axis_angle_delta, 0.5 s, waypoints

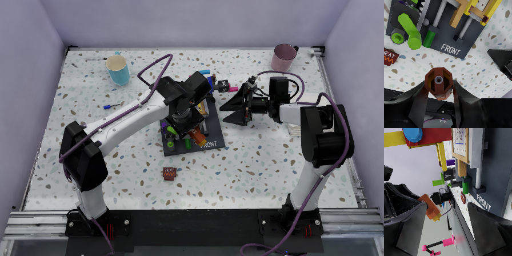R 349 -105 113, 20 95 -24, -5 -23 -97, 69. L 259 7 156, 28 -7 -96, 59 -77 23, 36. Camera -168 10 949, 48 0 -88, -1 -100 0

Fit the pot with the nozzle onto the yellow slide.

right position: -0.7 -0.1 0.2; rotation: 0.40 0.84 0.36 3.5; gripper: 7.0
left position: 3.4 -0.7 -1.6; rotation: 0.57 -0.78 -0.25 31.1; gripper: 0.0
